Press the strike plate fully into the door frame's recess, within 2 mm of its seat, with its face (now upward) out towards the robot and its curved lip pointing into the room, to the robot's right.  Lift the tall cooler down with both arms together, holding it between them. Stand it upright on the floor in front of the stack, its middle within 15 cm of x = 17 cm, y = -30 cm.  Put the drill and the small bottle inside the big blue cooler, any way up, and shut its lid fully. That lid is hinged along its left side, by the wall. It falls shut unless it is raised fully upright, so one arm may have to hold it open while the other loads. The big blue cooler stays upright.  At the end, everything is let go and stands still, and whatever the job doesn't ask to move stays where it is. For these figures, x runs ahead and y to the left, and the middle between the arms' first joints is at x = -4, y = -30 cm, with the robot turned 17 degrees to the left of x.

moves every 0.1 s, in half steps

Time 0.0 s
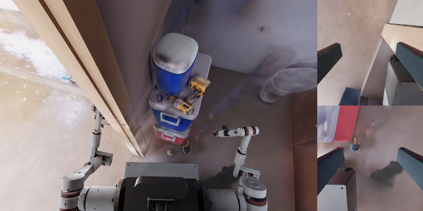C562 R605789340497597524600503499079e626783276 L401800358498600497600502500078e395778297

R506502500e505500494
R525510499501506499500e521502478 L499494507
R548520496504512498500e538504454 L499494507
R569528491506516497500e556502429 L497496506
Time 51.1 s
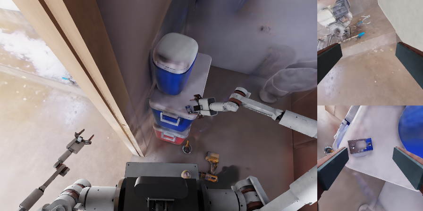C562 R548716362470585544482450585069e640617279 L362808351530547583585527454078e324730208

L538446448517528499500e474414492
L554442449518530495500e477420504
L562442446517532494500e479426511
L569444441514530491500e482432516
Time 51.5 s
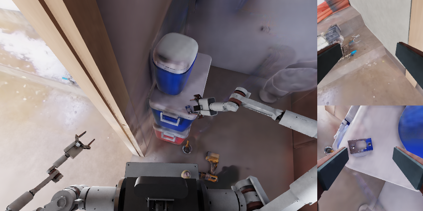C562 R548716362470585544482450585069e640617279 L374793341551533580574531440078e319713208

L570444445512528487500e484442523
L568448446511528486500e487452526
L561452450510524487500e489462526
L552456456508520486500e491470522
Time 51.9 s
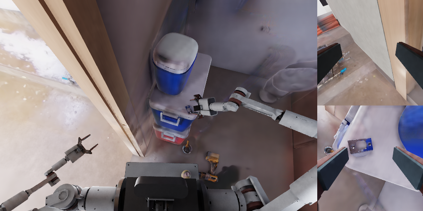C562 R548716362470585544482450585069e640617279 L388781330568520570564530429078e316703213

L543466460507516487500e492480520
L529474472505510491500e495486514
L517486485501506496500e497492509
L505496494e499498504
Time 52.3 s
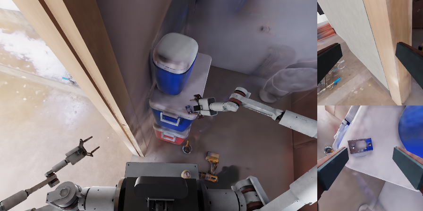C562 R548716362470585544482450585069e640617279 L393776326574514566561529426078e315700216

hold
hold
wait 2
L506498500501502499500e499500507
L518490498503506497500e495496517
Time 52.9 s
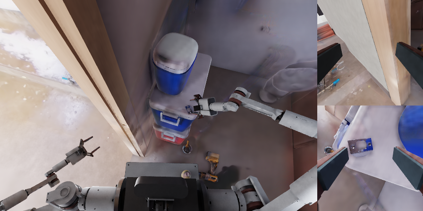C562 R548716362470585544482450585069e640617279 L395775325575512565560528425078e315700218

L535480492504512496500e494492530
L553470487507518493500e490490543
L572460482507522490500e490496554
L587450475508526483500e491504563
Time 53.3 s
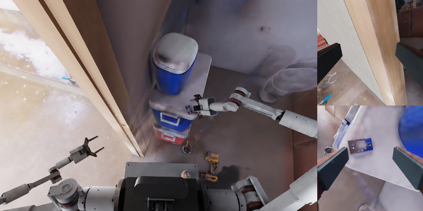C562 R548716362470585544482450585069e640617279 L407767322584503554551529419078e313699227

L595440469509528476500e492518567
L601432466508526469500e495534567
L594422462509522462500e500546558
L584412458510520457500e506560549
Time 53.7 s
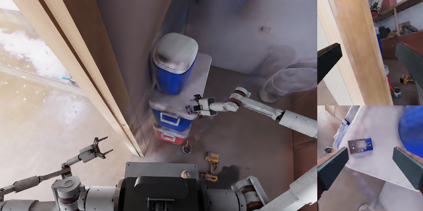C562 R548716362470585544482450585069e640617279 L425753316590481539543525413078e312705239

L563404466507514455500e509570531
L542406470506506450500e513578512
L518410478506498450500e517580499
L495420485503494453500e521576484
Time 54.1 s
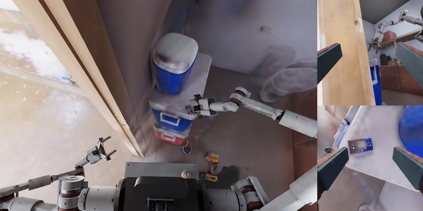C562 R548716362470585544482450585069e640617279 L435729310576444532546513412078e316722243

L476428491503490459500e520566472
L467444497502488463500e520556467
L465458500501488470500e517546470
L470472499501490479500e515530473
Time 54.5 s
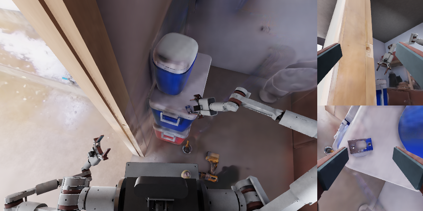C562 R548716362470585544482450585069e640617279 L429717309557426536555502417078e319733237

L482486499500494489500e508518483
L493496499e503506491
hold
hold
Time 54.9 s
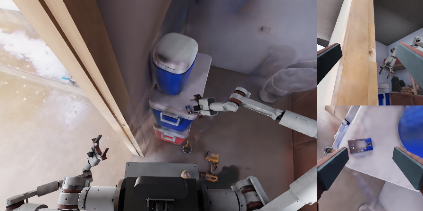C562 R548716362470585544482450585069e640618279 L427716309554425538557500418078e320735235

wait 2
R497502500497500500500e502504507
R484508496492496503500e508518527
R469514492483492509500e517540552
R459520491474490514500e525562576
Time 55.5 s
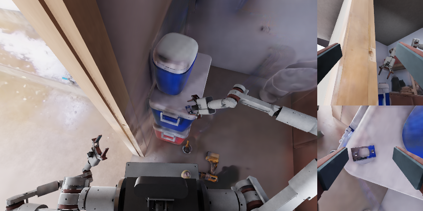C562 R543718360465587534480457588069e642624286 L427716309554425538557500418078e320735235

R453522489467486518500e530584588
R454518490462484522500e534604592
R466512493460484528500e538622588
R477508495457484534500e539636578
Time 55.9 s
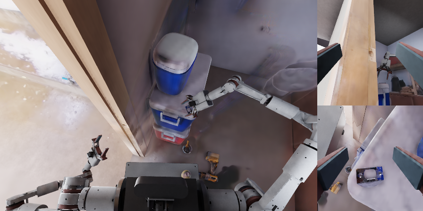C562 R535721358447585503473479594069e649646304 L427716309554425538557500418078e320735235

R496502504459486538500e539642561
R515498514463488539500e538642544
R535500519467490541500e535638527
R547504523472494542500e532630513
